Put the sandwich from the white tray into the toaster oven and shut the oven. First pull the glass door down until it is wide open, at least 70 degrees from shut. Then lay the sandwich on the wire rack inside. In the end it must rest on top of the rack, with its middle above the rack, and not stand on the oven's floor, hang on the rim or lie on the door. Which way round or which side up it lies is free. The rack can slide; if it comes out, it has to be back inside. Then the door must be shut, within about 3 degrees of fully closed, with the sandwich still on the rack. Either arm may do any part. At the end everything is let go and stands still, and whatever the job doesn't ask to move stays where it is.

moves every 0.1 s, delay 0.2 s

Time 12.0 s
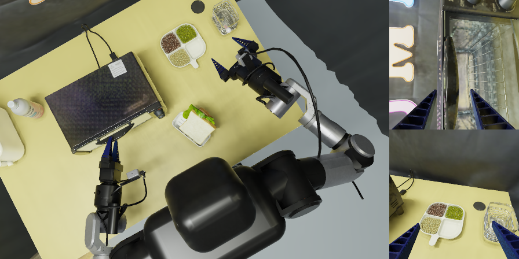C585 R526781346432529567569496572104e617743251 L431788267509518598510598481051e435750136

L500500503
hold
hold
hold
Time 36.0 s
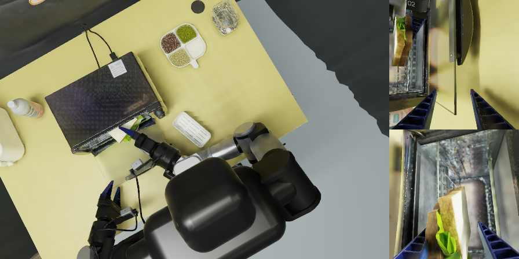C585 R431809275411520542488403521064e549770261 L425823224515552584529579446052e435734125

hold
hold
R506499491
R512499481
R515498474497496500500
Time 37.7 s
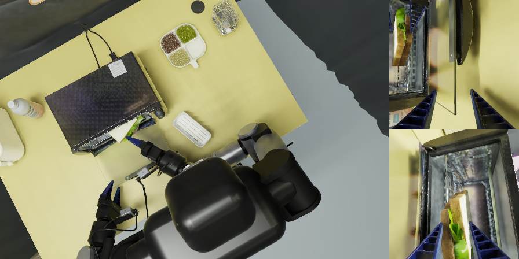C585 R435810271412521542487403522032e552771261 L425823224515552584529579446052e435734125

R492498513500500500487
R491499514500500500487
R491498516501501500489
R495500509500500500494
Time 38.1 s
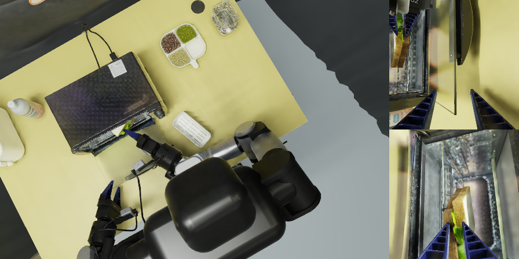C585 R432810277412521543487403522013e550770262 L425823224515552584529579446052e435734125

R495499507
R496499508
R496499508
R496500507
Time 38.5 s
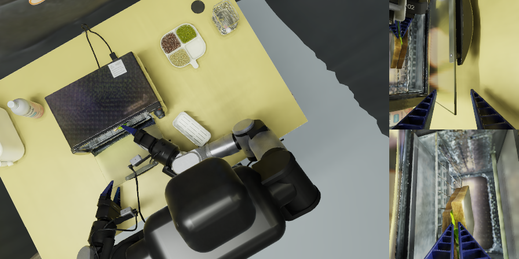C585 R430810280412521543487403522008e548769264 L425823224515552584529579446052e435734125

R496500507
R496499507
R496499506
R498500503
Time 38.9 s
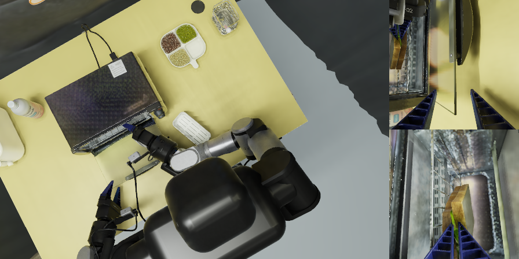C585 R428810283412521543487403522008e547768265 L425823224515552584529579446052e435734125

hold
Re497497504
Re496497504
hold
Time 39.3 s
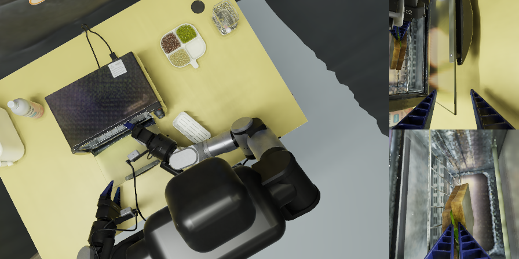C585 R428810283412521543488403522008e546768265 L425823224515552584529579446052e435734125

hold
hold
R512497492
R524493484
R523494481
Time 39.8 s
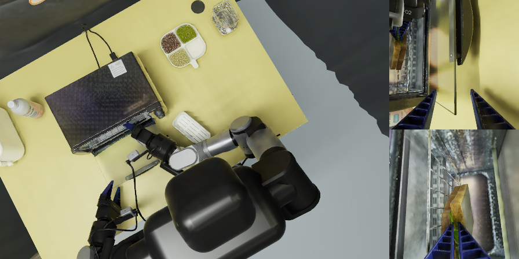C585 R432809282412521543487403521008e549767266 L425823224515552584529579446052e435734125

R524492488500498499500
R529489495501497498500
R532488497501495497540
R532488495501492497540
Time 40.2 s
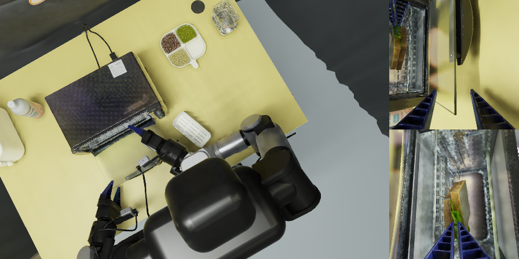C585 R443805278412523541484403519015e561766271 L425823224515552584529579446052e435734125

R533488495501491497538
R522491496501494498519
R521490496501494497507
R528488495502491496500
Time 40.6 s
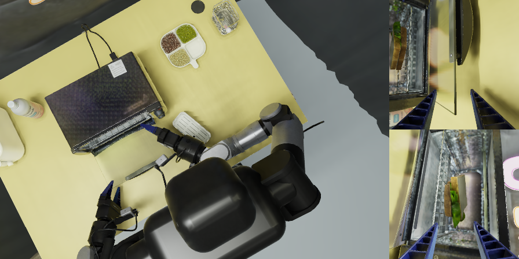C585 R454802278409526533479404516059e573760278 L425823224515552584529579446052e435734125

R531488497502490496500
R522491496501493497500
R518492497501495498500e520484505
R518493497501495498500
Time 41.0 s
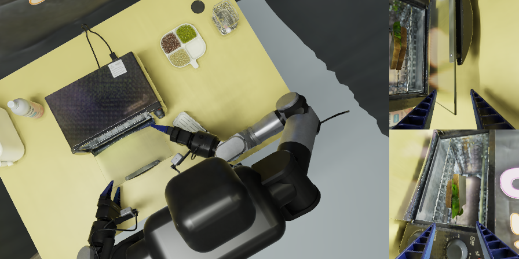C585 R465798277408530523472405510059e583751284 L425823224515552584529579446052e435734125

R517494500501497498500
R512495498501497498500
R510496497500497499500
R508496499500498499500
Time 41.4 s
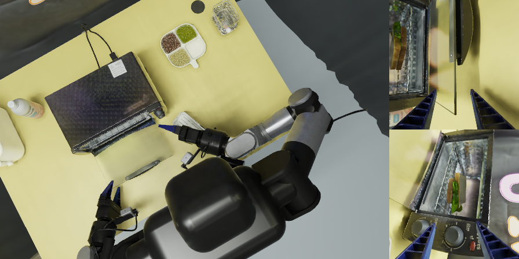C585 R472796276407533519468405507059e590745285 L425823224515552584529579446052e435734125

R507498499
R507498498500498499500
R507498498
R507497499500498500500
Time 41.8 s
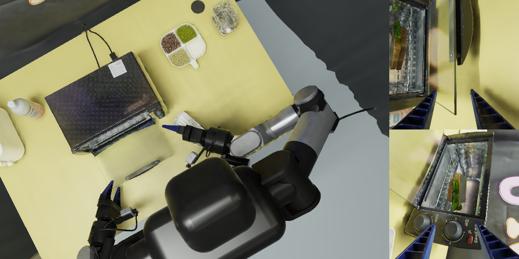C585 R475795276407534516467406505059e593741286 L425823224515552584529579446052e435734125

R505498499
R502500500
hold
hold
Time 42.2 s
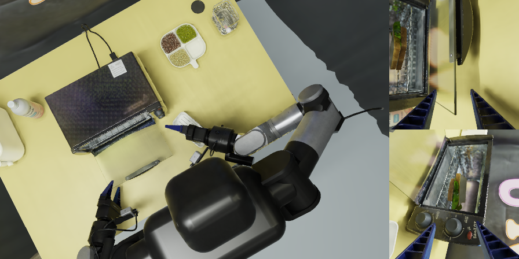C585 R477794276407534515466406504059e595739286 L425823224515552584529579446052e435734125

hold
L497500505502500501500
L494501510503500501500
L493501513503500502500
L494502513503500502500
L496502508
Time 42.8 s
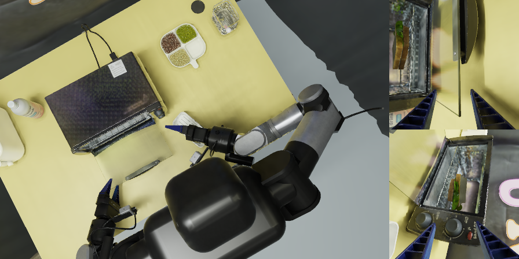C585 R477794276407534515466406505059e595739287 L423823227514550586528581448052e435736126

L498487504503500502500
L499472503505500503500
L496456509506500502500
L493445515505500502500
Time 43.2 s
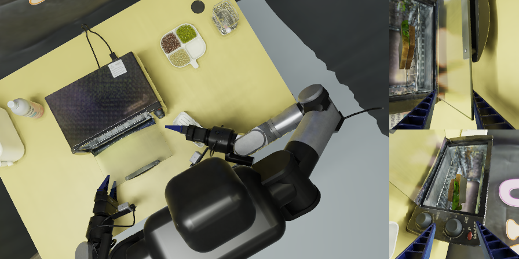C585 R477794276407534515466406505059e595739287 L421818229513546588525584452052e435736126

L490448521505500503500
L489456524505500503500
L486463528506500503500e482491507
L484466532506501503500e480497511
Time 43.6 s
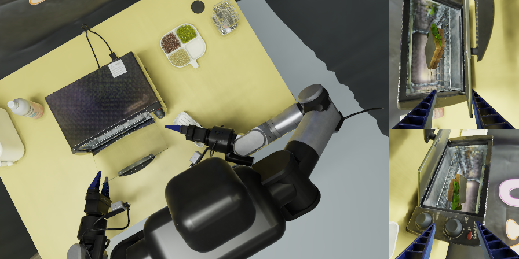C585 R477794276407534515466406505059e595739287 L417798237510541591523588458052e432729125

L488478525505501502500
L492487517504501503500
L494493512
L494494512502500501500
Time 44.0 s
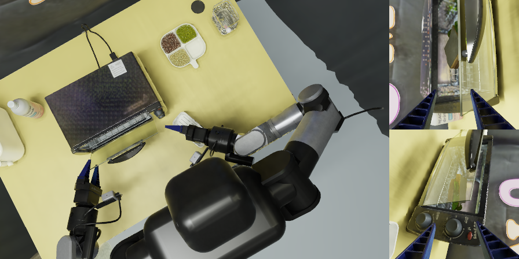C585 R477794276407534515466406505059e595739287 L412788247510534593519591464052e426728128

L494494512
L494495510502499501500
L496496507
L496497507502500501500
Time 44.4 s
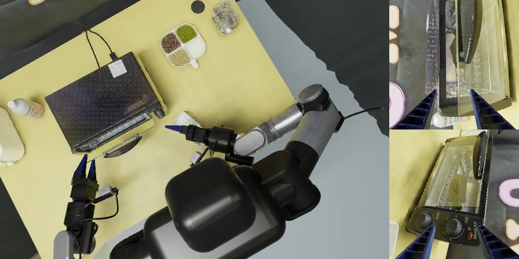C585 R477794276407534515466406505059e595739287 L410786251509532594518592466052e424730130

L495498508
L495498508
L496499507501500500500
L497499506
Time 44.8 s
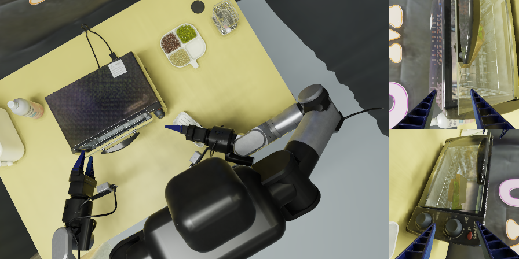C585 R477794276407534515466406505059e595739287 L408785254509531595517593468052e423731132

L497499505
L497499505501500500500
L497500505
L497500504
